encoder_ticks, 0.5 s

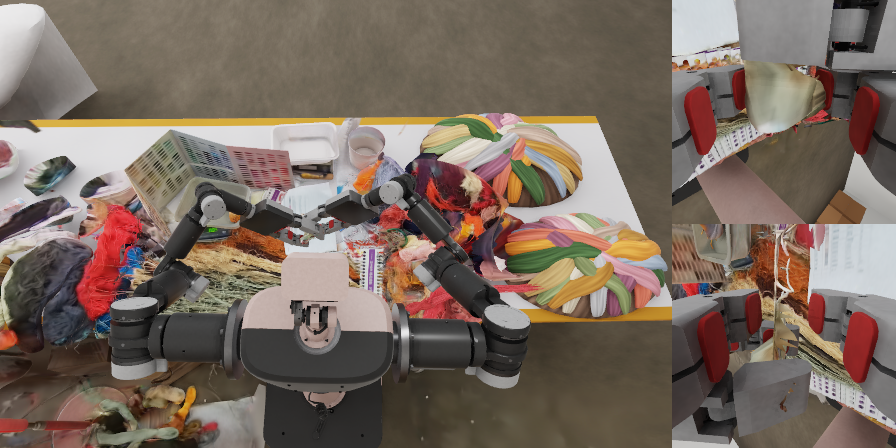R joints -42 107 -130 55 53 -71 -141, 460 62 217, -1 70 -71, 1 -71 -70, 50. L joints -123 -90 125 -93 -53 87 -51, 417 42 223, 1 -71 -71, 0 -71 71, 55. Camera -170 -33 1473, 46 0 -89, 2 -100 1
1572,3268,568,2672,2649,1241,443,50,648,1028,3466,986,1439,3034,1473,55

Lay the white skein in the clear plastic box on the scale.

1583,3228,583,2734,2667,1193,465,50,648,1028,3466,986,1439,3034,1473,54
